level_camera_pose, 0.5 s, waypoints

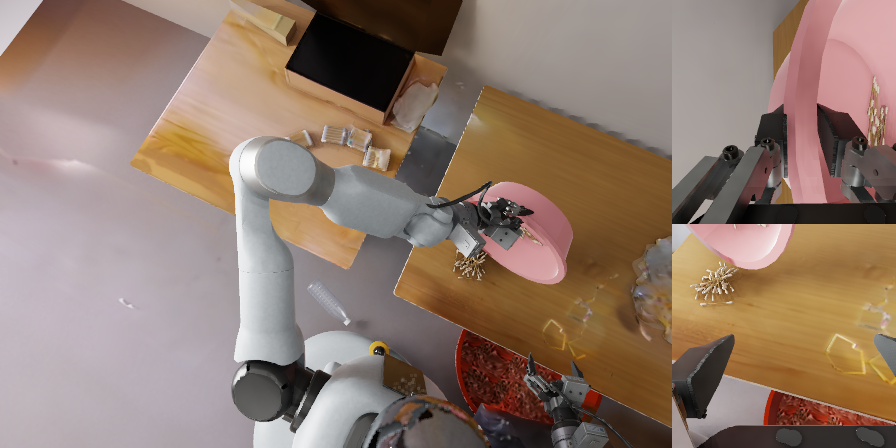R 508 1118 -44, 15 60 79, 98 0 -18, 98. L 431 982 272, 88 44 16, -30 78 -54, 22. Camera 1314, -1 97 25, 100 1 0
R627779239515560579598500482098 L608746318588544516470578446022

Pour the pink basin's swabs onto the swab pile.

L601746311593534510474586456000
